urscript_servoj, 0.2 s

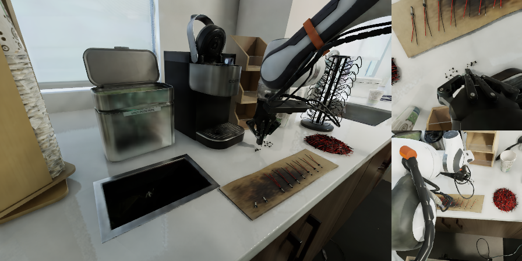R joints -1 23 -5 -115 3 138 16, 598 -57 26, -1 0 -100, 41 91 0, 5. Camera 262 484 331, 74 -53 -42, -56 -83 4
servoj([-0.0213, 0.3963, -0.0808, -2.0112, 0.0531, 2.4029, 0.2775])
rq_move(242)

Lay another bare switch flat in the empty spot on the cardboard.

servoj([0.0309, 0.2564, -0.0723, -2.1681, 0.0284, 2.4334, 0.3522])
rq_move(255)
